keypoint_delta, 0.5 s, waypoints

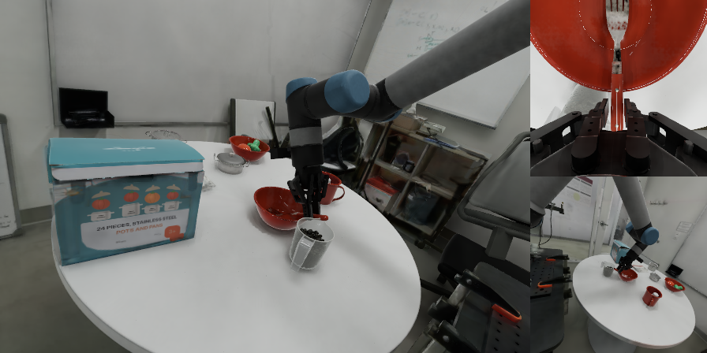R 196 316 556, 32 87 -37, 75 0 66, 21. Camera 402, 11 42 90, 97 -25 0

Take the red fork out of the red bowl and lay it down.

R521450487482521551450521523
